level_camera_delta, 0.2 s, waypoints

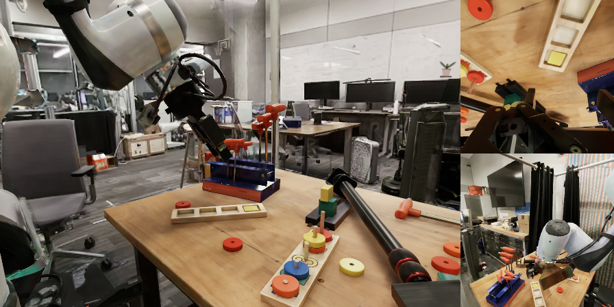R -21 134 603, 49 87 11, -33 7 94, 64. Camera 277, 0 21 98, 100 2 0

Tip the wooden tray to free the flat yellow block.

R438567499512522480507
